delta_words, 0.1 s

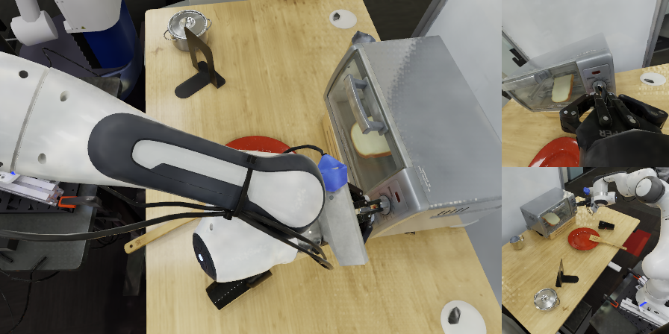R 232 569 196, 86 38 34, 23 31 -92, 12. Camera 747, 0 90 44, 100 0 0

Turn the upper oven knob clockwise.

R right 1 tipaway 2 cw 1 tipleft 1 close 11
